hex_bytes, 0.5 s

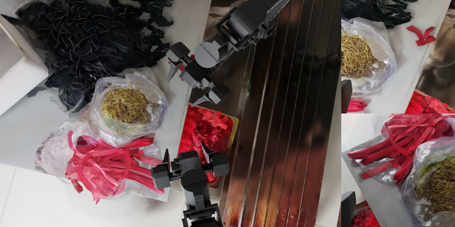R 29 1033 163, -54 64 -54, -70 0 71, 86. L 36 1032 11, -15 64 75, 98 -1 21, 86. Camera 1322, 0 99 10, 100 0 0

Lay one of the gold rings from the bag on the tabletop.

461A9079374D6067F1000800800800800800800000
